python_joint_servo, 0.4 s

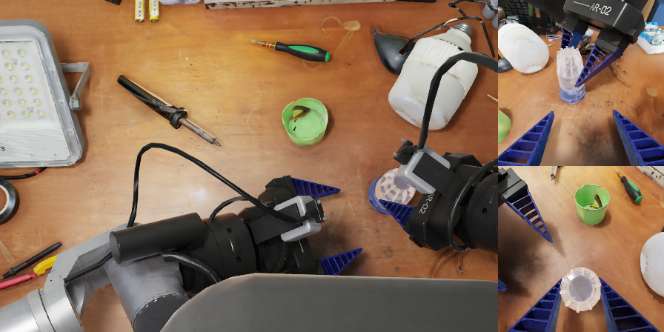R joints 1 -44 16 -120 -58 58 -126, 308 -143 55, 34 58 -74, 87 -50 0, 48. L joints -15 38 -56 -107 54 16 123, 261 -78 56, 30 -86 -41, -94 -33 1, 81. Camera 138 4 880, 23 5 -97, 2 -100 -5
right.servo_j([0.016, -0.770, 0.279, -2.096, -1.020, 1.016, -2.191])
right.gripper.move(0.048)
left.servo_j([-0.268, 0.661, -0.976, -1.864, 0.951, 0.285, 2.143])
left.gripper.move(0.081)

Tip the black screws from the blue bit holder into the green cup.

right.servo_j([0.016, -0.769, 0.280, -2.092, -1.020, 1.015, -2.193])
right.gripper.move(0.082)
left.gripper.move(0.082)
